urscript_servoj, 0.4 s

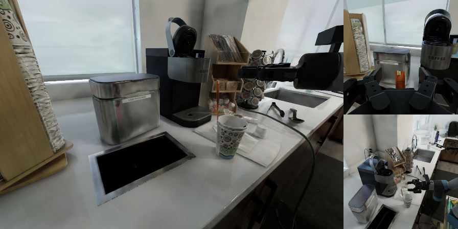R joints -207 -91 150 -231 -39 -6, 471 123 268, 91 40 -9, 40 -92 0, 70. Camera 279 493 305, 74 -54 -40, -58 -81 3
servoj([-3.6150, -1.5885, 2.6183, -4.0306, -0.6888, -0.1095])
rq_move(46)

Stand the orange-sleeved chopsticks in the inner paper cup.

servoj([-3.6241, -1.6078, 2.6210, -4.0119, -0.6800, -0.1130])
